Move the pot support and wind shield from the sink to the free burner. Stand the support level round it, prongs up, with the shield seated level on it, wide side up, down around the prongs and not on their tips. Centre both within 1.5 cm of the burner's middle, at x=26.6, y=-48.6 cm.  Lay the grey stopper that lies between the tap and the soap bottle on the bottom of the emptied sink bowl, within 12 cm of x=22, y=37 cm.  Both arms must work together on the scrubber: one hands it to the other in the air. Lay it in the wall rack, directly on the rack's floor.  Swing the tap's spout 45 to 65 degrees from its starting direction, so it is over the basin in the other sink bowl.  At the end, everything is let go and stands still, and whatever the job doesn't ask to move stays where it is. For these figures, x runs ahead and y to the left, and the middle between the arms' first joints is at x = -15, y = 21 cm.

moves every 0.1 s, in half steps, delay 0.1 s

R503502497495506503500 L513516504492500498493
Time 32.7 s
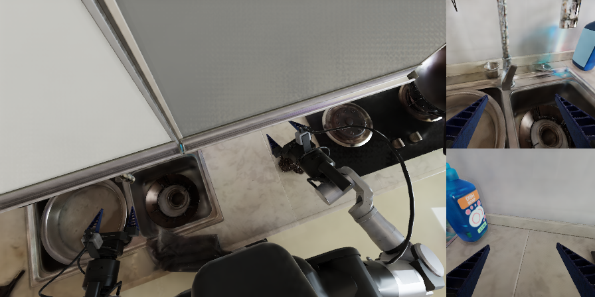C572 R554703331449528582585500553104e620669216 L411703260497526597600496504103e421659131

R506504493490512505500 L527532508485502495493
R509504490484522512500 L549552517473504492481
R514506489479528515500 L562570522464504489484
R514504487476532518500 L575576528462504487475
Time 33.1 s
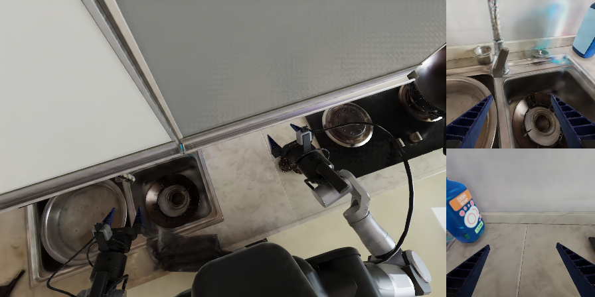C572 R556705329460535584591512539104e614676212 L419715262500546589600491505083e420666137

R517502486476534518500 L581582528458506486482
R515502486476534518500 L583584529456506485473
R515502486475534520500 L579584529456506487481
R514502487475534520500 L579586529456506487473
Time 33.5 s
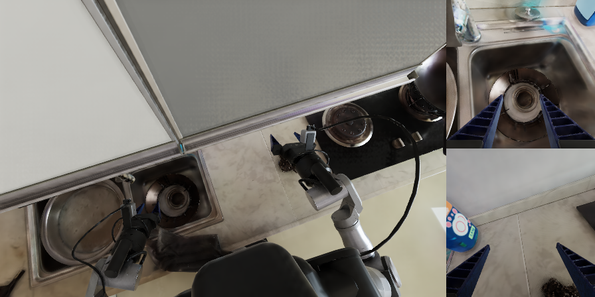C572 R560707326476548585595530510104e604686211 L435734266508572569598483506049e419680156

R515504486474534517500 L581586530456506487481
R515504486474534517500 L581590528456506487473
R514504487476534518500 L579590528454506486482
R514504487474534517500 L567590526462504489484
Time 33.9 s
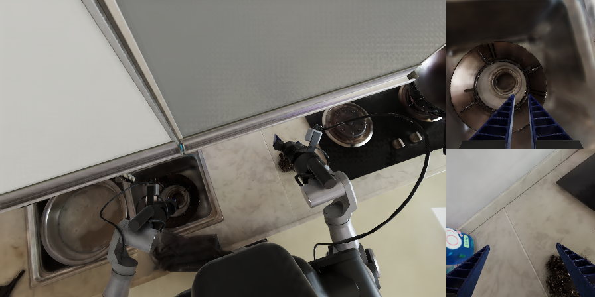C572 R564710322490562578588541478104e596691217 L452753271519589541596475509014e422689181

R515504486474534517500 L557586527469502493492
R516504488474536517500 L542586521478502496491
R517510486473536519500 L531580522490500497500
R515508486473534519500 L520578516
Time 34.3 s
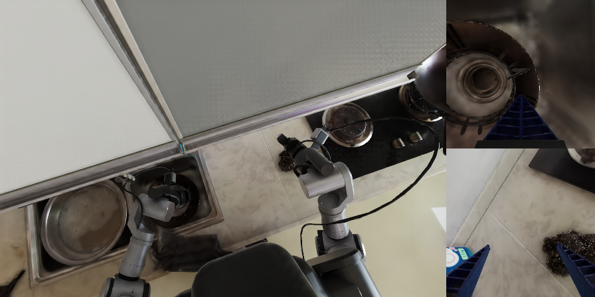C572 R568711319500576565573545448104e591692228 L462770277523593527595473512000e430692198

R515510484474534517500e502486551 L518574518
R515510486474536517500e548464550 L520548516
R519512485472534517500 L525522516
R520512483470532516500 L528506519
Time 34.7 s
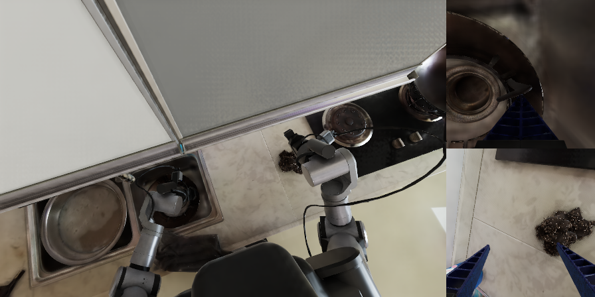C572 R570713315503588548549541423104e596687237 L466780281523594527595473513000e436693204

R522512483471534514500e566436536 L528502519
R522512483471534514500 L528500517e507492527
R520512483472534517500 L528500517e502490528
R520512483472536517500 L508484502
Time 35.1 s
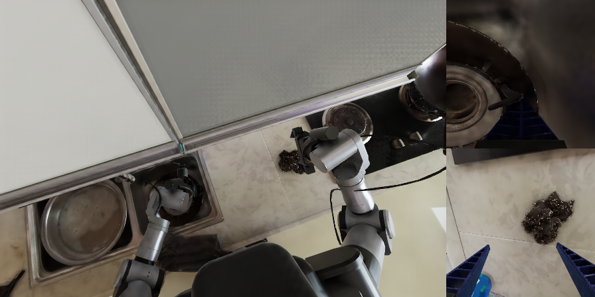C572 R573716311501596530526528408104e606677244 L471780284523594527595473513000e438692207

R521512485472536517500e525466516 L493466488
R519518485472534517500 L478446475
R517526484472534517500 L476430470
R508546486477528514500e509492498 L458436465496492505514
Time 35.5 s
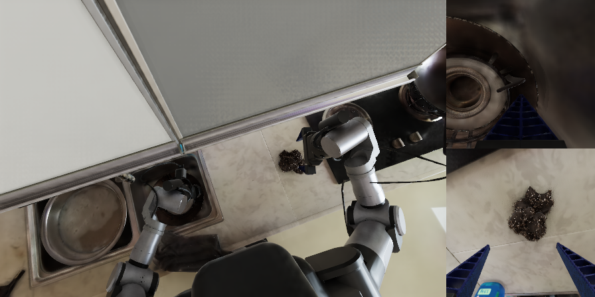C572 R577720307492599508495507400104e609672246 L468770279523594526596473513000e432691204

R503564490485522510500e513492491 L447448459493486510507
R503560490491510504500 L434476456489476517509
R500548494 L428498456484468520500
R498526499 L428508454482468520512
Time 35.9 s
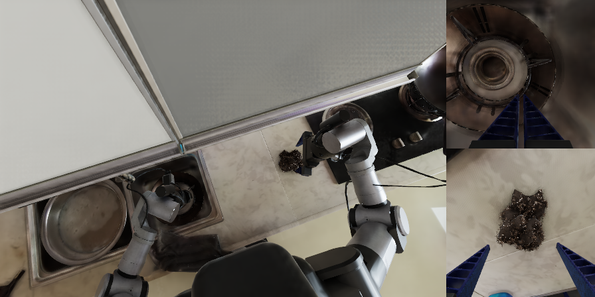C572 R577730307488599503486501401104e611670245 L455765270508598519594486532012e427691198

R499510496e522472502 L424508455483468522509
Re528462504 L421508456483466522513
R507504498 L420506460481466522509
R501504498 L426504468484470520510
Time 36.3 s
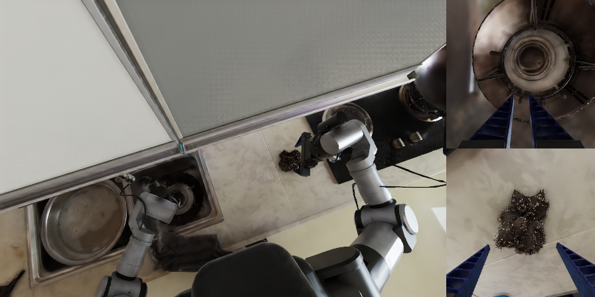C572 R577731306488599502486500401104e613668245 L441766262491599508585504552026e426690198

L436500477487474517507
Re518474503 L455500483490482512506e483486516
Re520468504 L468500488493488508500e481486513
R505502497 L485502494497496503500
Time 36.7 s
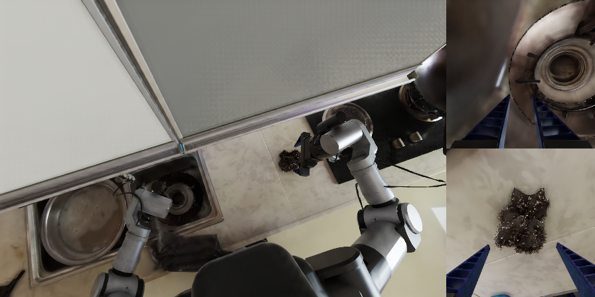C572 R577731307488599502486501401104e614666246 L428766257479598496574518565036e424689200

R501502496 L497502497
hold
hold
hold
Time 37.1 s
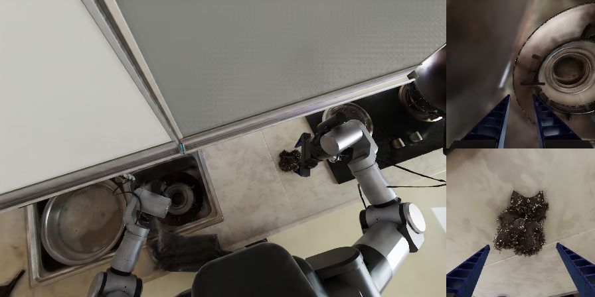C572 R577732306488599502486500401104e615665246 L428767256479598496573519566036e423688201

hold
hold
hold
hold
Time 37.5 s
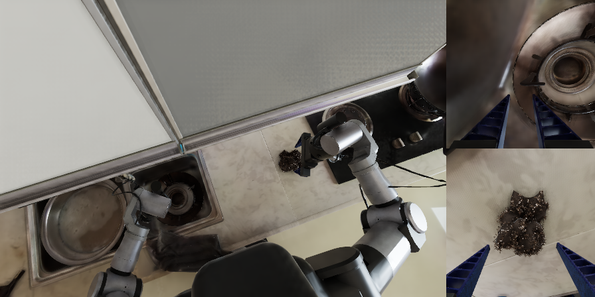C572 R577732306488599502486500401104e615665246 L428767256479598496573519565036e424688200

R502516501500502500500 L497520497
R504530501500504500500 L494538492
R502544499 L493548488
R498546499 L492548491
R496542499 L492542493
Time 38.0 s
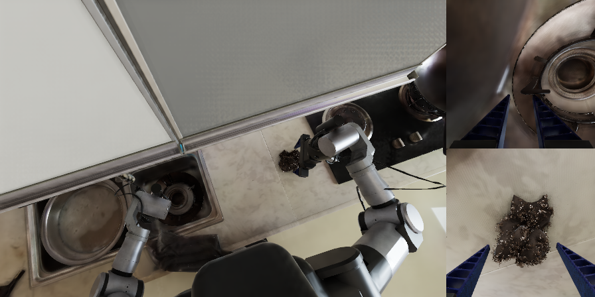C572 R578739307488599502484500401104e614667245 L426775255479598496573518566036e425689200

R496534501 L493538496
R496516501500500500460 L500530500
R496504501500500500460 L503522503503500497500
R497500503500500500460 L506516508506500495500
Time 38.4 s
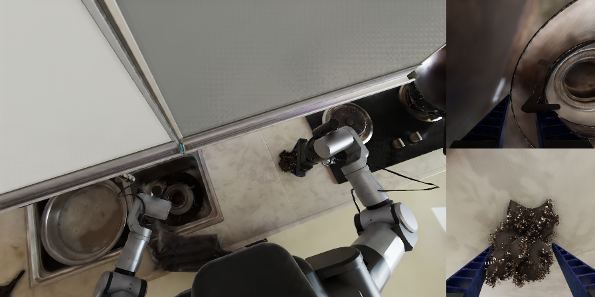C572 R577743306488599502484500401078e613669245 L426782255480598497574517565036e426690200

R498500501500500500463 L505516504504500495500
R499500502500500500463 L505510504501500496464
R500500500500500500463 L504504501501500498464
L504500501501500498468
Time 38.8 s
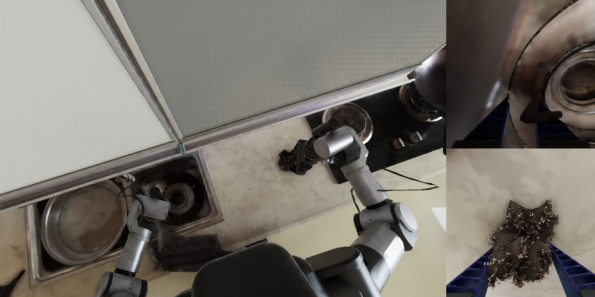C572 R577743307488599502484500401078e613669245 L426784256482598498574515566032e427690200

L504500499500500500469
L502500499500500500469
R500478500
R500456500
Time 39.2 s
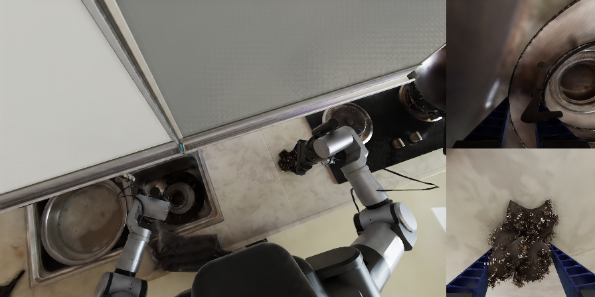C572 R577742306488599501484499401078e614667245 L426784256483598498574514566032e426690199

R503424505502492501490 L499482498505498504490
R505402506502482501490 L499462498511496505490
R509402511504468499490e523432528 L501446498521492500471
R510414509502456499490e520426531 L502438499529490494474
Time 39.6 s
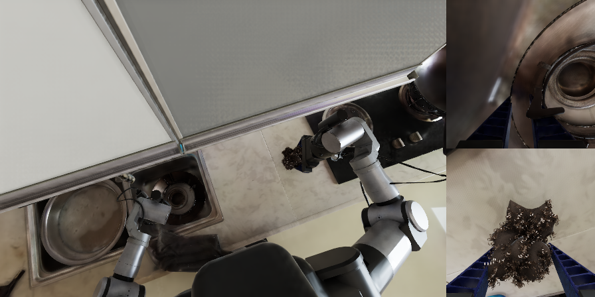C572 R578725306487599500497500400078e616660248 L427777255482598506571509570022e424690192

R514428508501454498490 L506444500532490482479
R515434506500456500490 L510452503535492475484
R515436506500456500490 L508454502535492473488
R514436508501454498490e503432524 L509454505534494470491
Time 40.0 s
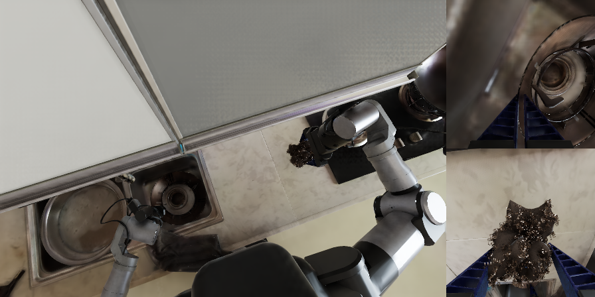C572 R580710307488599496533500405078e618648254 L429767255497596529566480573006e418686174

R512442508500460500490e505430520 L500446500534496470494
R515452506501468498490 L491440495534498470500
R508468502500478500490 L487428496534500468500
R503476503502484501490 L485420500532502468500
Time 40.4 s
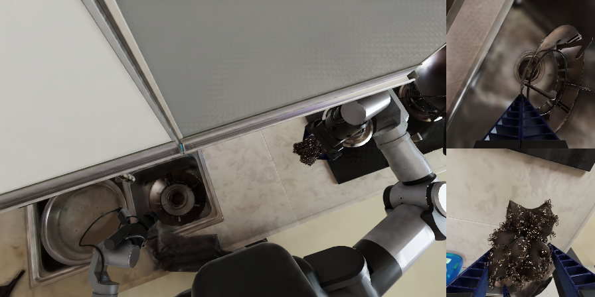C572 R582701308490599493556500417078e618638258 L430755255519584551557448564002e413677159

R504488501500492500490e504462501 L482404503524508474500
R502494501e507458498 L481392507519514478499
R508500502 L485394514512518489499
L486406519502518499499
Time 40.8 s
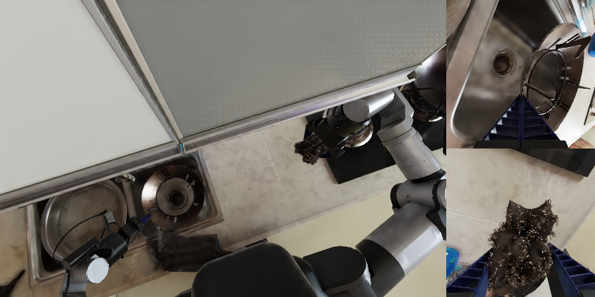C572 R583699308490599492559500419078e618633258 L427736255537572558552432551002e406666153

L496428520502516501499
Re503478497 L499446518502510499499
Re503478497 L500472508e486482511
R504500499 L497486510e492488506
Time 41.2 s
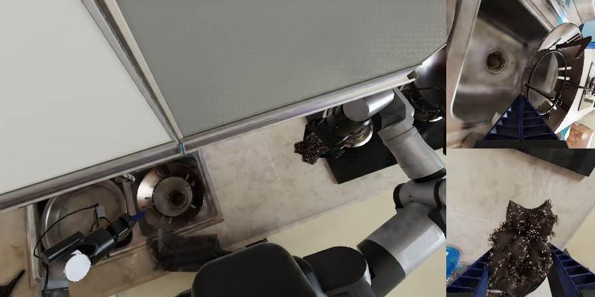C572 R583699308490599493559500419078e618632258 L427725256542572554556432547002e402661156

L500494506
L502494507
L500492506
L500492506
